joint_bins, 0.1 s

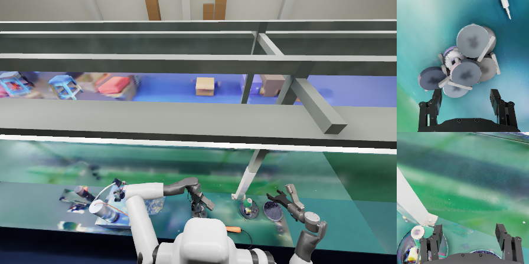R joints -21 42 55 -116 13 57 70, 363 -445 216, 77 30 -57, 35 -94 -2, 72. L joints -93 34 100 -111 -19 44 -73, 308 50 93, -8 -8 -99, -85 52 2, 67. Camera -44 9 1203, 69 4 -72, 5 -100 -1

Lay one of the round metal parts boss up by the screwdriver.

128 128 128 128 128 128 128 255 123 126 133 128 124 127 132 234
